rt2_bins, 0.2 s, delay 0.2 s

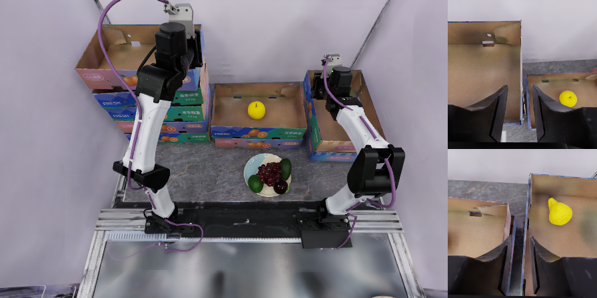R 486 -309 260, 91 0 -41, 1 -100 3, 26. L 427 162 503, 97 -9 -23, -9 -100 0, 36. Camera -180 47 955, 49 3 -87, -1 -100 -5

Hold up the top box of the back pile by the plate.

0 106 137 126 126 137 138 174 128 128 128 128 128 128 148
